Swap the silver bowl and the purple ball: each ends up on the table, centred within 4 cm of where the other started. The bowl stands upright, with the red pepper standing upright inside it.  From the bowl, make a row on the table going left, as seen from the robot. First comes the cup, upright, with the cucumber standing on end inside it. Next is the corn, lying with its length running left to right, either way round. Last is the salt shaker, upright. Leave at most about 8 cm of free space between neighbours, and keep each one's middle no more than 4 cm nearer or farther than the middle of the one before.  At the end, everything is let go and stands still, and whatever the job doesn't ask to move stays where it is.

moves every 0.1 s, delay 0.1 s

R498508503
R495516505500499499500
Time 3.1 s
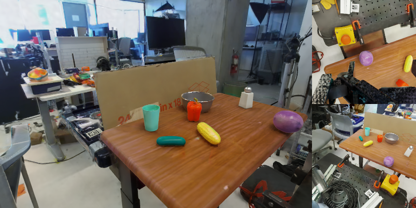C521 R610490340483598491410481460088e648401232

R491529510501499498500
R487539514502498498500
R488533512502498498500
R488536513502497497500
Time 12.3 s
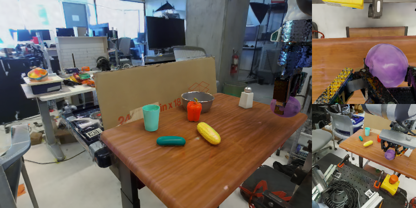C521 R584550364500600501423500437049e613402287

R457507520
R457508521
R455508521
R464507516
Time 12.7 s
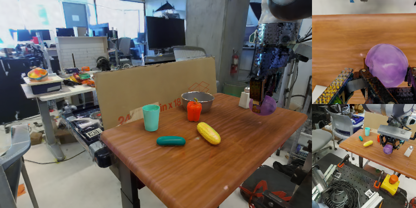C521 R573551370500600501423501436049e607405292

R464508515
R466508514
R472507512
R473509510
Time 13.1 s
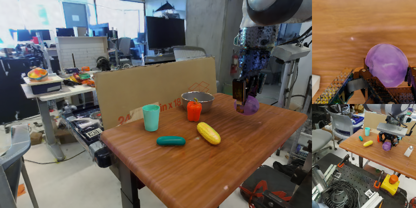C521 R565553373500600501423501436049e603408295

R476511509
R478511507
R482509505
R486509503
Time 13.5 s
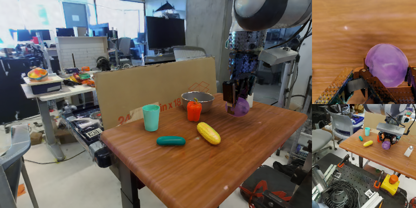C521 R560556376501600501423501436049e600411298

R488509501
R490510500
R490510500
R490508500
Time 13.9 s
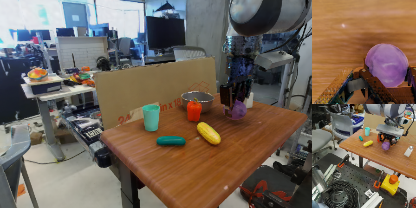C521 R560558376501600500423501436049e598413300

R490507501
R490505502
R490504502
R490503502
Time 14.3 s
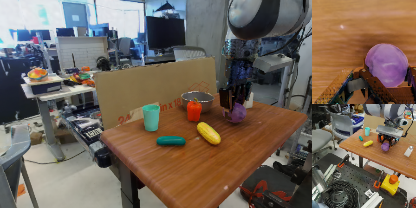C521 R560560376501600499423501436049e598414300

R490503501
R490503501
R490503501
R491503502
R491502502
R492502502501501502540
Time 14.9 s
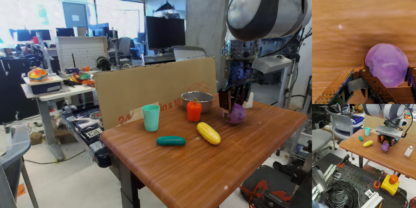C521 R558560376501600499422500437049e597415301

R495501502501501501540
R498501501501500500540
R500500501500500500531
R500499500500500500522
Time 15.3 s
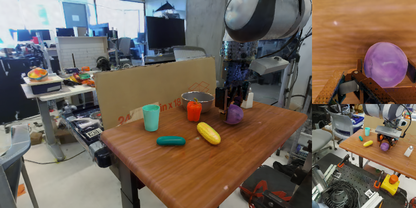C521 R557561376500600500422500437077e597415301

R501499500500500500512
hold
hold
hold
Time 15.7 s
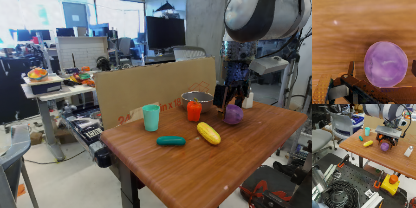C521 R557561376500600500422500437089e597415301

R501491501
R501483502499502501500
R499477511498505502500
R500473518496508504500
R499474529494511506500
R498477537493514508500
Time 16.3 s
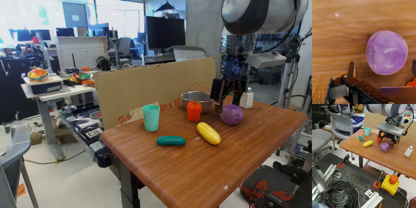C521 R556556382496600499418496444089e598415302

R498485529494511507500
R496492533493511508500
R494498533493511509500
R493501530494510508500
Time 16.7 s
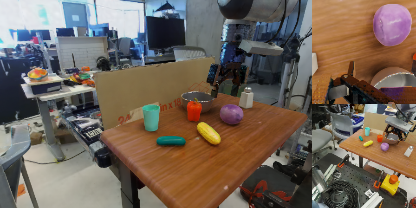C521 R555550392487599496411486457089e601417306

R493502530495508507500
R493501526495507506500
R493500523495506506500
R494500519496505505500
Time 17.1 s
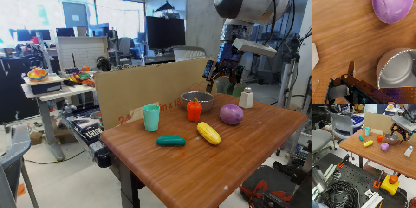C521 R554550400480598495408479467089e601421311

R495500516497503504500
R495500512497502503500
R495499510497502502500
R496499509497502502500
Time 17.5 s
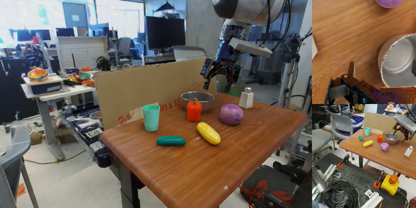C521 R553550405476597495408476470089e602424314

R497499508497502502500
R497499508497502502500
R498499506497501502500
R498500503497500501500
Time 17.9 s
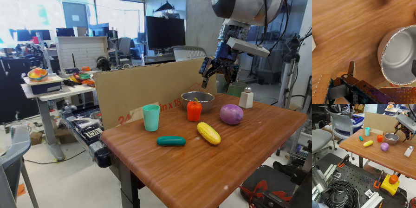C521 R552550408475597495407474473089e602425315

hold
R498500499
R499500498
R499499498
